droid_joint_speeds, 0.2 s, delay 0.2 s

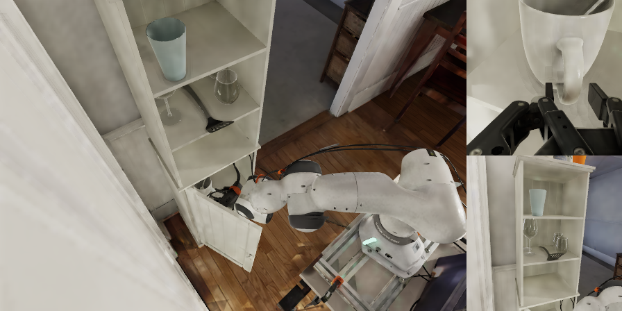R joints 45 98 -20 -68 -152 136 13, 624 280 40, 87 25 -43, 28 -96 0, 42. Camera 79 605 1396, 41 -34 -85, -63 -77 0

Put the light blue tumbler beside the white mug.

[0.00, 0.00, 0.00, 0.00, 0.00, 0.00, 0.00, 0.48]
